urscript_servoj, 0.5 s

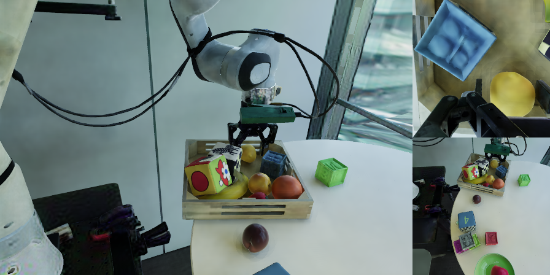R joints 5 30 13 -114 -10 144 -48, 578 183 39, 1 -1 -100, -96 28 -1, 65. Camera 188 -431 490, 33 81 -49, 93 -36 3
servoj([0.0871, 0.5241, 0.2222, -1.9964, -0.1701, 2.5109, -0.8343])
rq_move(66)

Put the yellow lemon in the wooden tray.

servoj([0.0525, 0.3322, 0.2655, -1.9825, -0.0938, 2.3060, -0.8860])
rq_move(65)
